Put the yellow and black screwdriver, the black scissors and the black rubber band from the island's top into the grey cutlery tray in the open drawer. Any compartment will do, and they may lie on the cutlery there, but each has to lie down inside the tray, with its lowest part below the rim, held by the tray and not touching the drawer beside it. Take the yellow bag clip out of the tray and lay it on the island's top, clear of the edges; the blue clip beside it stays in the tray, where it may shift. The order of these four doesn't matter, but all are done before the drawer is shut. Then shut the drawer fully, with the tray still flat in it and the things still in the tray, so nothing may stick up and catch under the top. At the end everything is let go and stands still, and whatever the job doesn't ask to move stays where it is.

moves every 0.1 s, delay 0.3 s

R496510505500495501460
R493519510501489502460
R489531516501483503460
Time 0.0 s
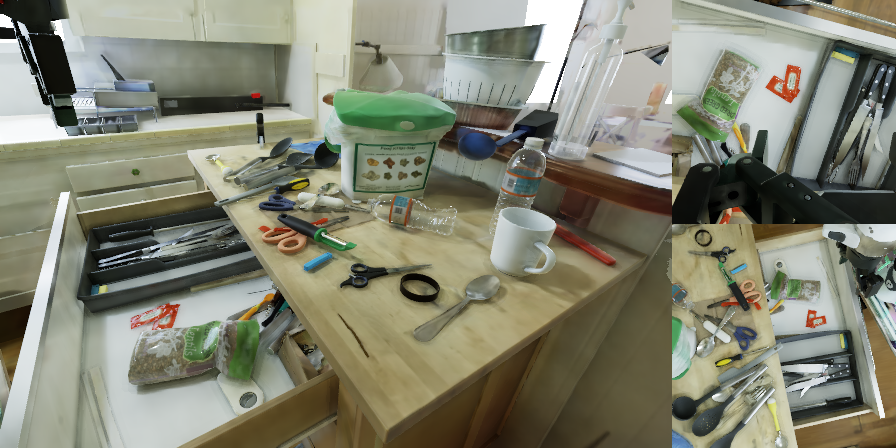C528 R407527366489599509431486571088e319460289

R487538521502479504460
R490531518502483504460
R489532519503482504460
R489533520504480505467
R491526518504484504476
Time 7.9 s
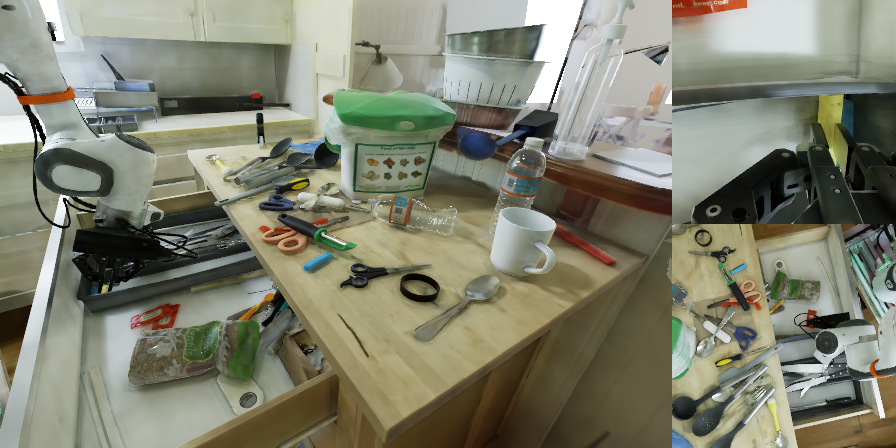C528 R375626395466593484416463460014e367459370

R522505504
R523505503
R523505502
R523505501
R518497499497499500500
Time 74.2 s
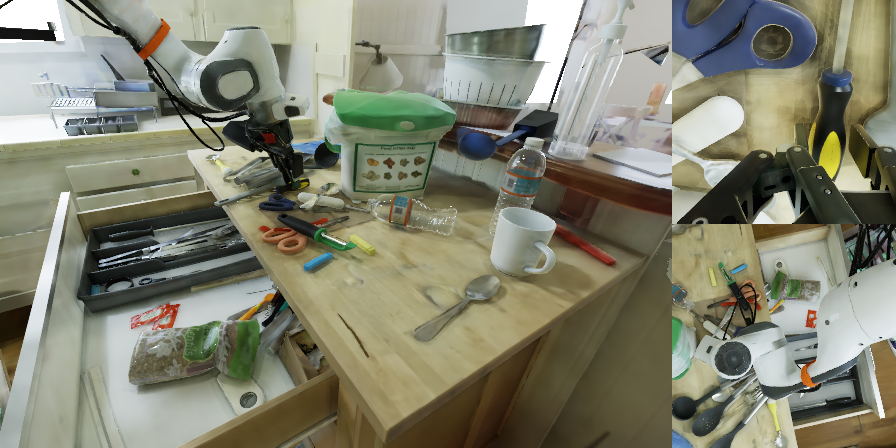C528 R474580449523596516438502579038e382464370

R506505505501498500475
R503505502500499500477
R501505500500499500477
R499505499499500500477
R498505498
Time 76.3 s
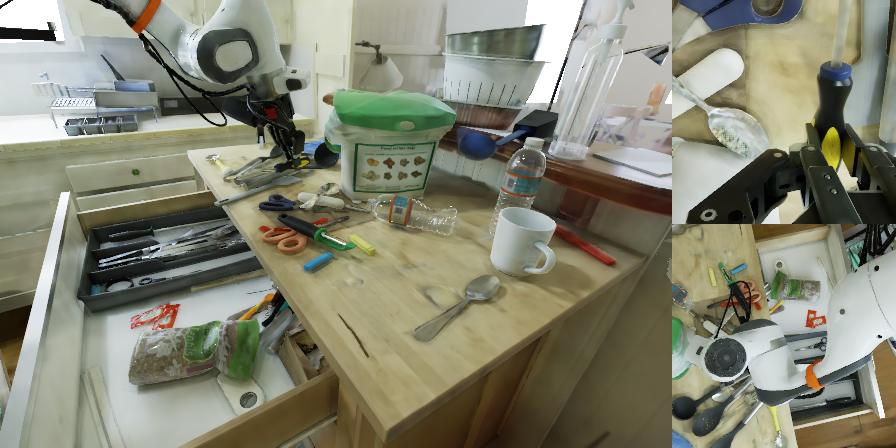C528 R475566452523595521436499577023e379460366

R490491487497502500490
R491490489
R493492493
R495495496
R499499498
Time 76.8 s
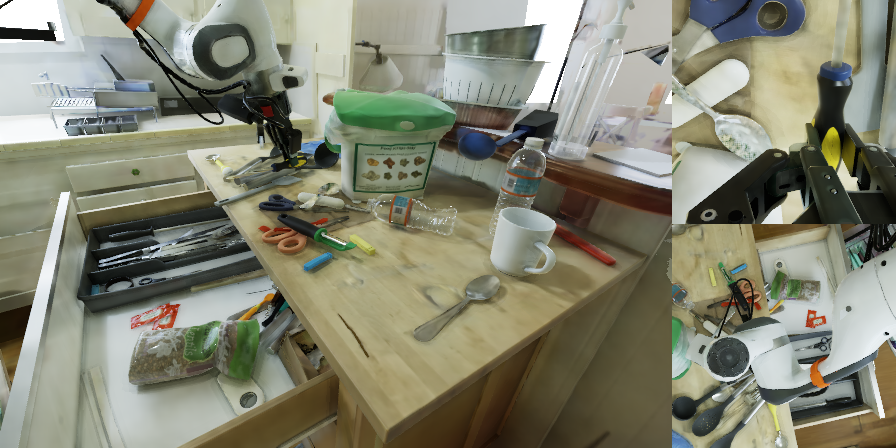C528 R473564449523596518437501578023e377459364

hold
R502503501
R502502502
R503501503
R503501503
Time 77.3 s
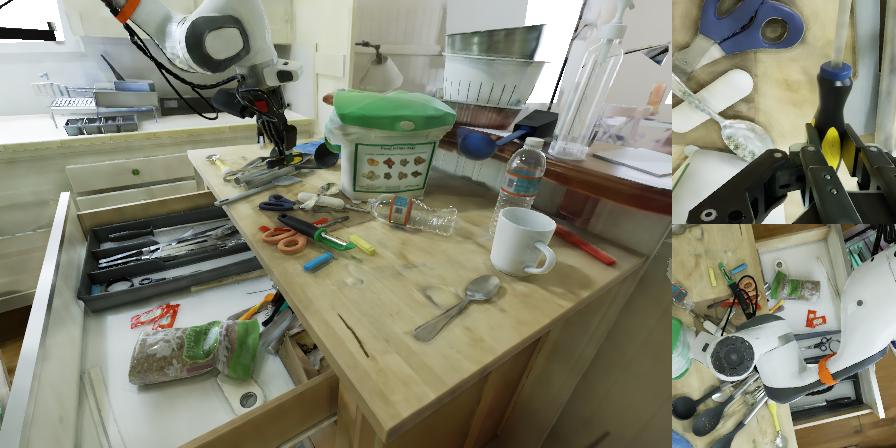C528 R471563447523596518438500578023e376457362

R503501503
R503501503
R503501503
R503501503
R503501503
R503501503
R502500502
R502500502
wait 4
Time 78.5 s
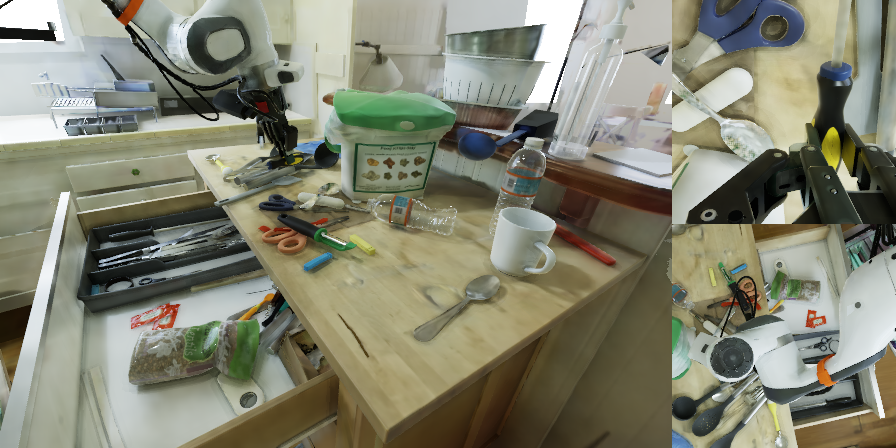C528 R472563448523596517438501578023e376457362

hold
R487500500
R474500501501501501490
R460500501
R449499499501502501490
R443497495
R453495491
R453495489501502501490
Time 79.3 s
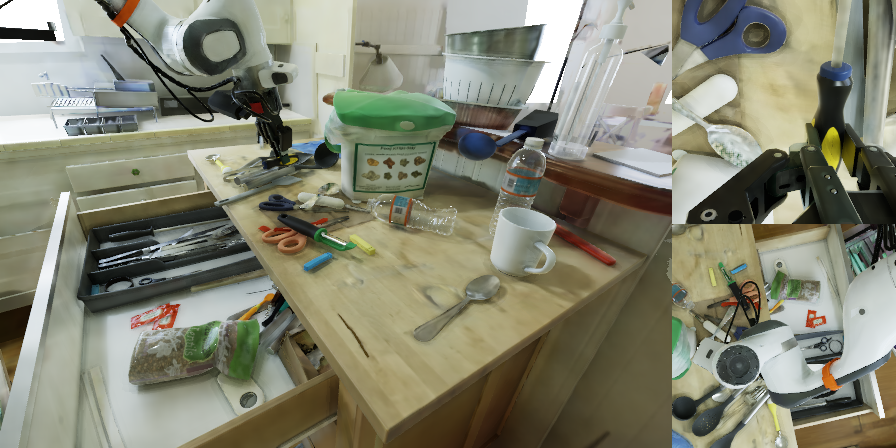C528 R467564450523596517438501579023e374457362

R453495488
R448496489
R456497490501502501490
R454497490
R453497490
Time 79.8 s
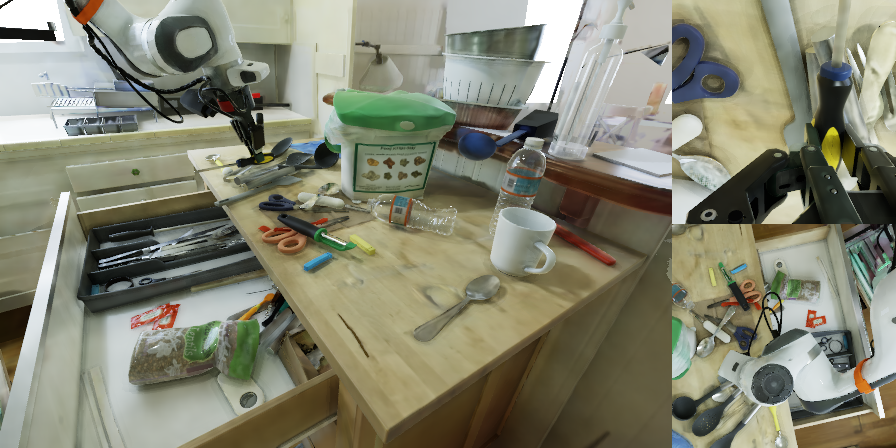C528 R449564452524596516440501580023e368453357

R448497491501502501490
R456496491
R454496491
R453496491501502501490
R447497491
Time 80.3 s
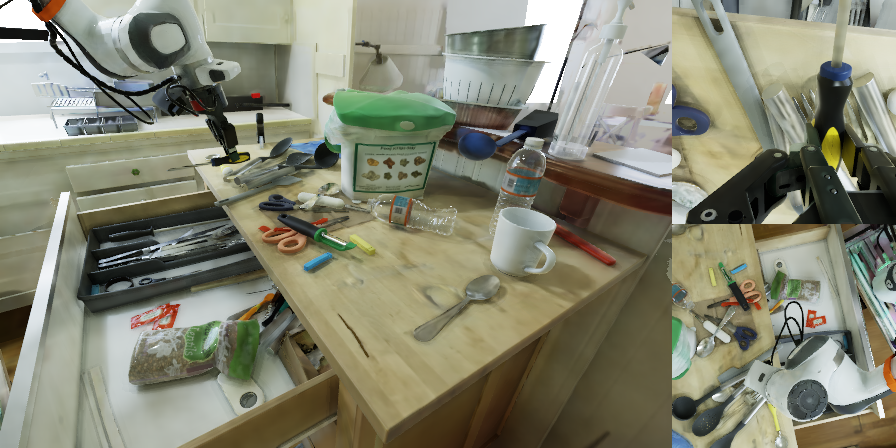C528 R434564452524596515441502581023e364450352

R455497491
R454497490501502502490
R453497490
R448498490
R456497489500502501490
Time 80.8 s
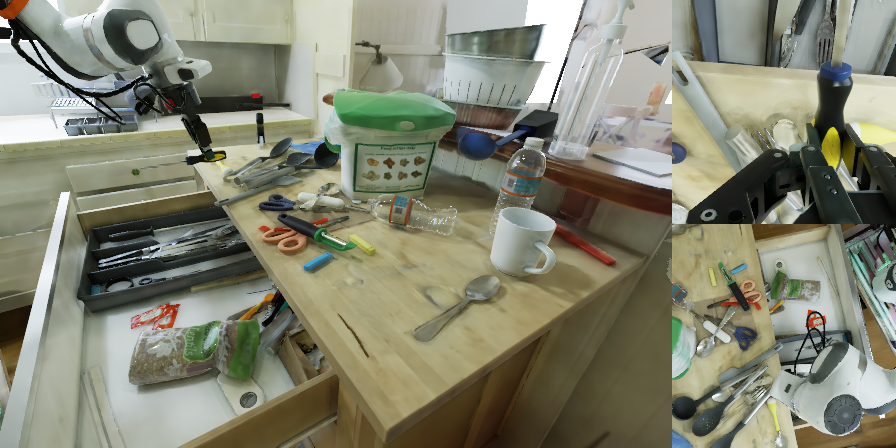C528 R419564453524596516443501582023e361448348

R456502490
R457507490499503501490
R453512491498503501490
R462510491498502501490
R467517493
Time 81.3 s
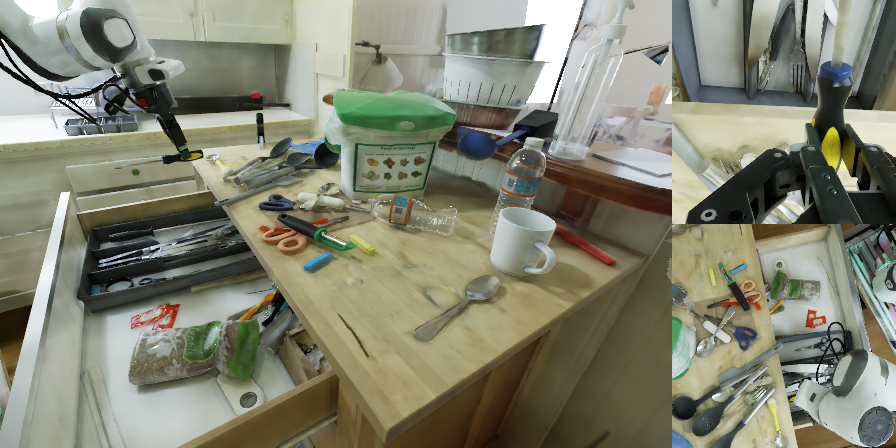C528 R404566454524595517445500583022e359447345

R472525495498502501490
R471534498499503501490
R476530500
R480535503
R483538504500502500490
